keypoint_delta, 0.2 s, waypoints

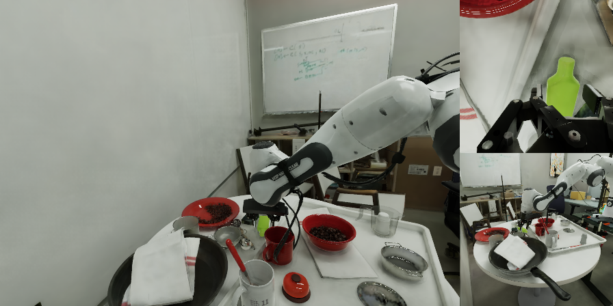R 95 475 715, 1 98 21, -97 -4 23, 56. Camera 497, -2 24 97, 100 7 0

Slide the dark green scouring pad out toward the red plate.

R500481500505499500495499501
